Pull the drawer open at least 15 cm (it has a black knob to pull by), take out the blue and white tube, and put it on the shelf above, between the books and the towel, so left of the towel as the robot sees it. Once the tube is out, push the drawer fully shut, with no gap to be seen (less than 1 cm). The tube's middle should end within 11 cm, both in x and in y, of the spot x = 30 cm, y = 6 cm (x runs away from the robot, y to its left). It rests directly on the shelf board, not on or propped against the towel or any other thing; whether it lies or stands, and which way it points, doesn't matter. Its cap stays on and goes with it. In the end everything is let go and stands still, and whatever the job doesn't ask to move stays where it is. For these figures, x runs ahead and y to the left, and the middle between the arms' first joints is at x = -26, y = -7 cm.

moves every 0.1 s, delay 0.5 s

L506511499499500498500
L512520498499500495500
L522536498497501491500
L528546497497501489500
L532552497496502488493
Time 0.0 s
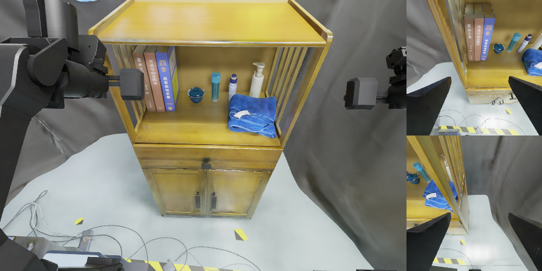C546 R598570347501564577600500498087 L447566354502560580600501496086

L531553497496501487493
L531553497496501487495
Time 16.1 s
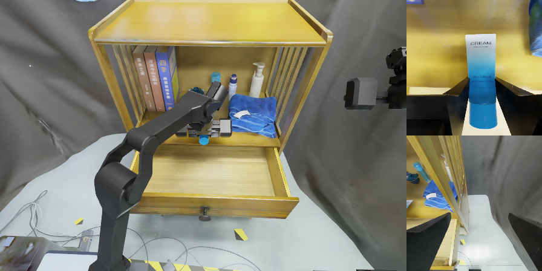C546 R598570347501564577600500498087 L497631383499587549600501500029

L497512506
L499507501500500500536
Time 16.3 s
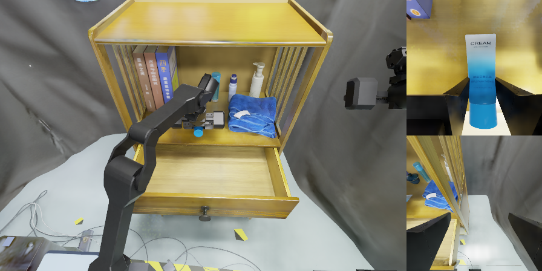C546 R598570347501564577600500498087 L493632391499587549600501500029

L500504500500500500536
L500502500499500500533
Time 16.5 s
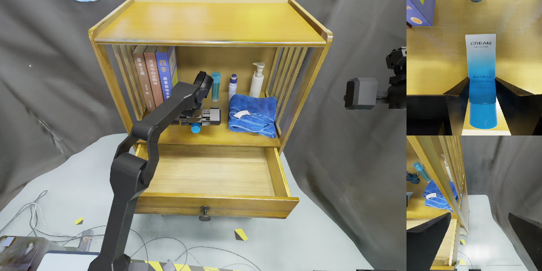C546 R598570347501564577600500498087 L491635396499588548600501500029

L500501500500500500512
hold
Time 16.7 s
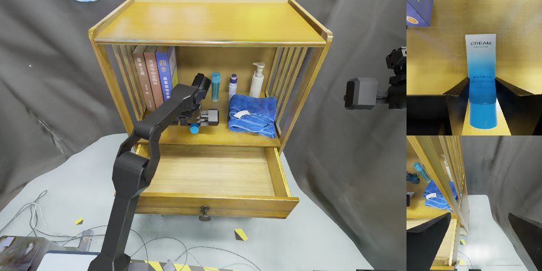C546 R598570347501564577600500498087 L490637397499588548600501500029

hold
hold
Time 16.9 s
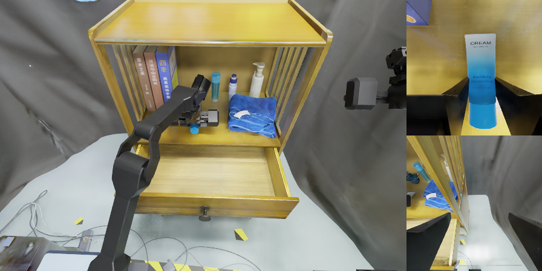C546 R598570347501564577600500498087 L490638397499587549600501500052

hold
L500488494
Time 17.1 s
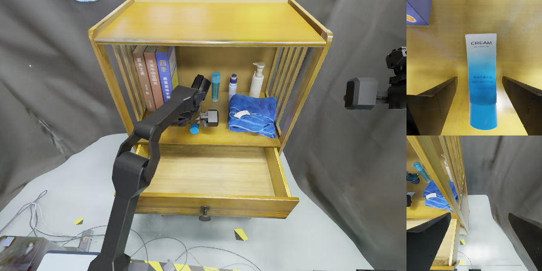C546 R598570347501564577600500498087 L490638397499588548600501500066

L499477488
L499468470500500499500
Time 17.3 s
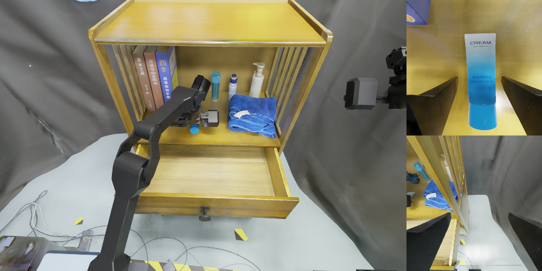C546 R598570347501564577600500498087 L491638397500587549600501500065

L498466456501500497500
L497481442502500495500
L496495436503500494500
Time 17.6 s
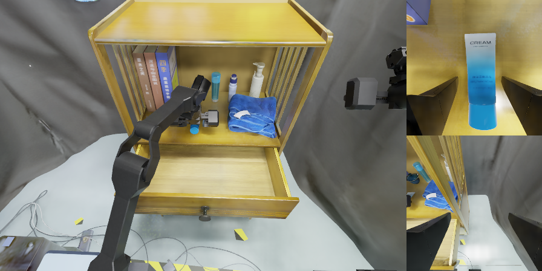C546 R598570347501564577600500498087 L490638397499588548600501499065

L496502433503500493500
L497502433503500492500
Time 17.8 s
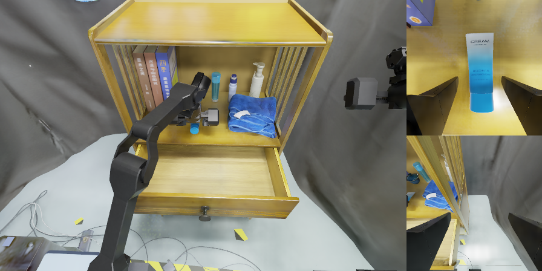C546 R598570347501564577600500498087 L490631392500588548600501499065

L497501433503500492500
L496502433502500493500
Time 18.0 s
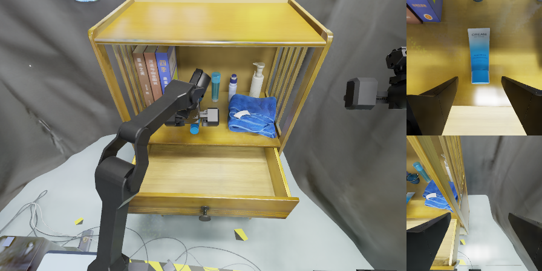C546 R598570347501564577600500498087 L490625381502587549600498499065

L495501434502500493500
L496501434503500493500
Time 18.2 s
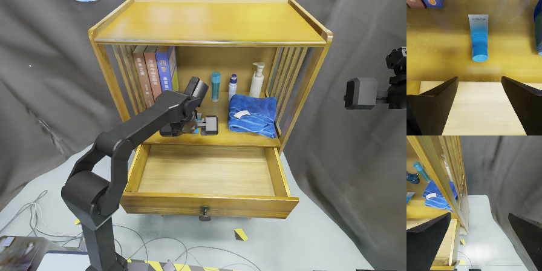C546 R598570347501564577600500498087 L489625367506586551600493499065

L496502434503500493500
L496503433503500493500
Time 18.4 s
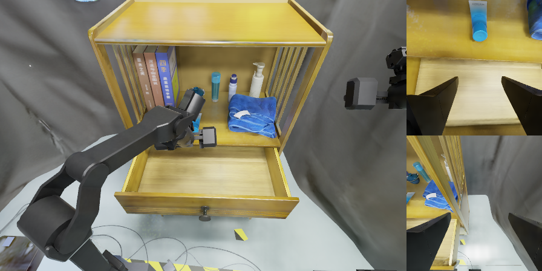C546 R598570347501564577600500498087 L488625354511584553599488499065

L496521445502500494500
L497539456502500495500
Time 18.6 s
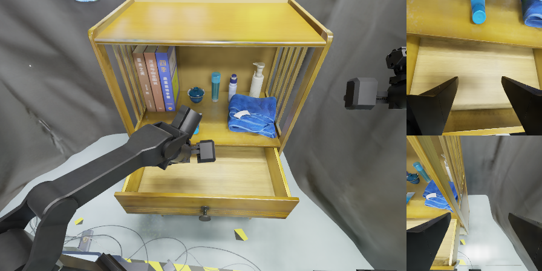C546 R598570347501564577600500498087 L487625340515583554599483498065

L498553478
L499557494
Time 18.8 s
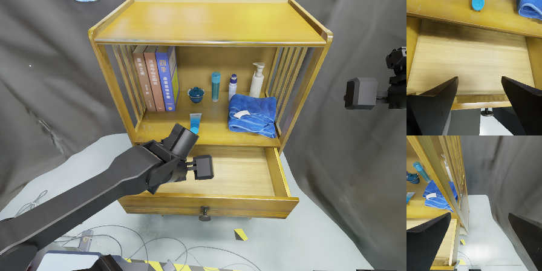C546 R598570347501564577600500498087 L487625330519581556598479498065

L499537515
L501517526
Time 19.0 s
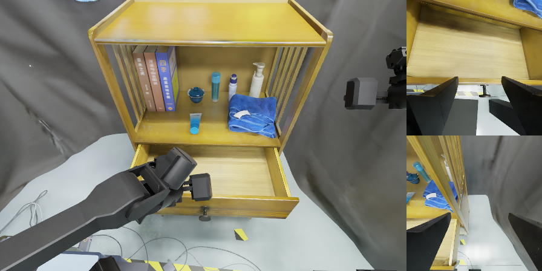C546 R598570347501564577600500498087 L486628315523578558596473498065

L502503531
L501501528
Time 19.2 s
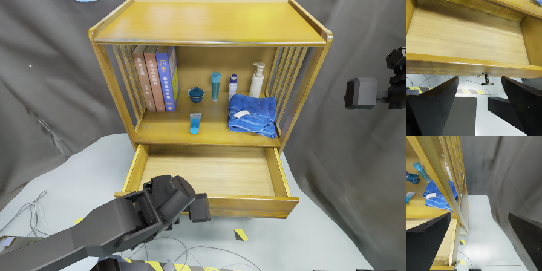C546 R598570347501564577600500498087 L485638309524578558596472498065

L501499536
L501499545
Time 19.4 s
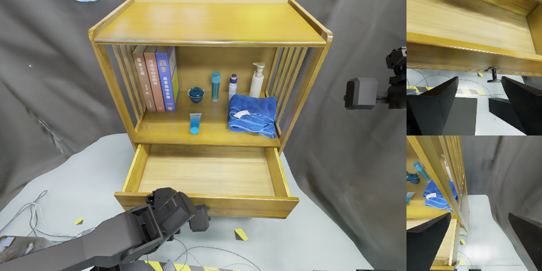C546 R598570347501564577600500498087 L485647311524577559596472498065

L501500552
L502500554
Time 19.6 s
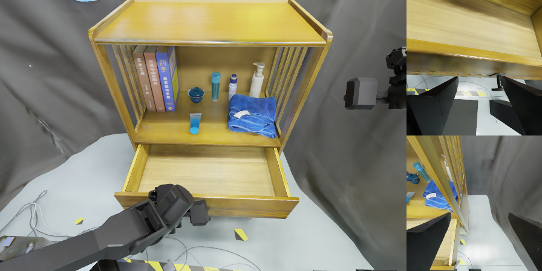C546 R598570347501564577600500498087 L486648317525577559596472497065

L502500555
L501500555
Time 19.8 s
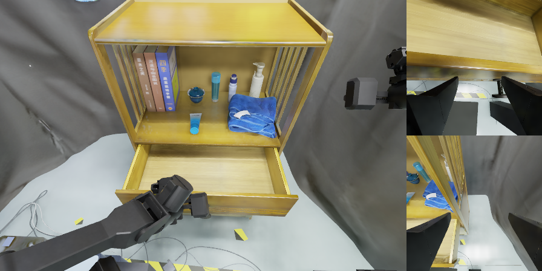C546 R598570347501564577600500498087 L486648323525578558596471497065

L501499552
L501499550
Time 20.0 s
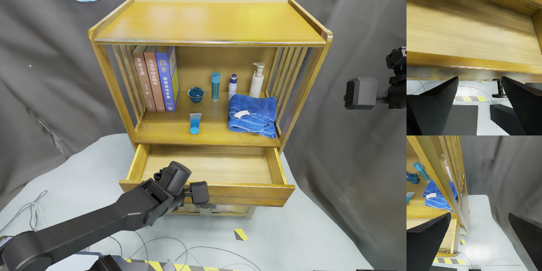C546 R598570347501564577600500498087 L486649333525578558596472497065

L501500536
L501500523
